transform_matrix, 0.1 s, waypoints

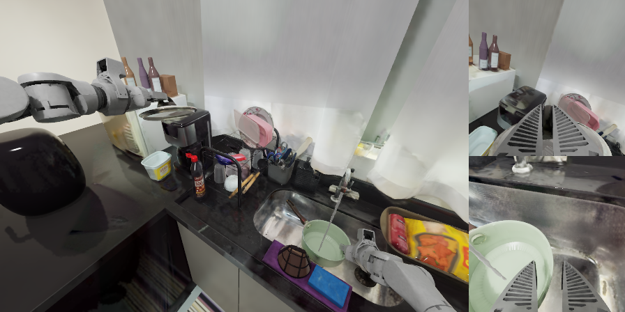R 531 -494 82, 62 -25 -75, -37 -93 0, 50. L 742 263 707, 91 -31 -27, -24 -93 27, 16. Base. Camera 60 25 894, 84 -2 -54, -3 -100 -1
right matrix: 0.694 -0.371 0.617 0.531 -0.274 -0.929 -0.250 -0.494 0.666 0.005 -0.746 0.082; gripper: 0.050
left matrix: 0.333 -0.242 0.911 0.742 0.183 -0.932 -0.314 0.263 0.925 0.272 -0.266 0.707; gripper: 0.016
base: 0.000 0.000 0.000

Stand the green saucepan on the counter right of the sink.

right matrix: 0.693 -0.372 0.618 0.534 -0.277 -0.928 -0.247 -0.496 0.665 0.000 -0.747 0.079; gripper: 0.051
left matrix: 0.335 -0.239 0.911 0.742 0.184 -0.932 -0.312 0.263 0.924 0.272 -0.268 0.706; gripper: 0.000
